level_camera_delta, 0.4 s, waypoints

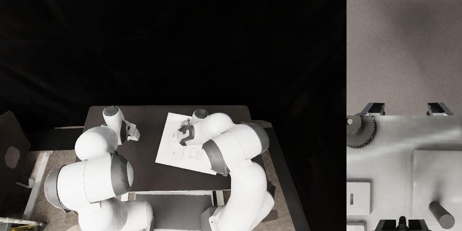R 147 1127 550, -2 100 0, 98 2 -19, 11. L -278 1020 495, 0 100 0, 98 0 -21, 39. Camera 1200, 1 84 54, 100 -1 0

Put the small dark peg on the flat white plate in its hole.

R437497466500502498489 L500500500500500500501
